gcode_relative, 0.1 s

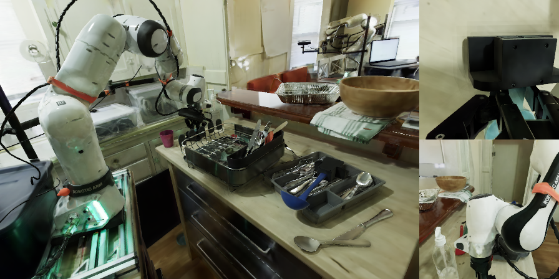R 479 436 31, -12 19 -97, -70 68 22, 23. Camera 179 -651 515, 30 85 -43, 92 -38 -10

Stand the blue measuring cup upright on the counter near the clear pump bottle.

G91 G1 X0.0 Y0.0 Z0.0 A0.0 B0.0 C0.0 S42.1
